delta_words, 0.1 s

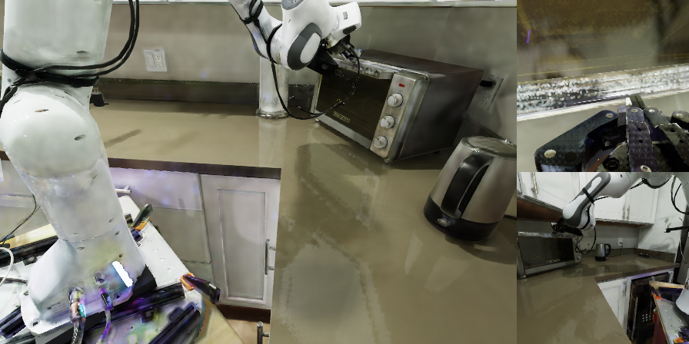R 308 138 913, 66 48 58, -57 -17 80, 0. Camera 425, 0 53 85, 100 -1 0

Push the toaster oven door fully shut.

R right 3 up 5 away 5 tipnear 2 ccw 1 open 1
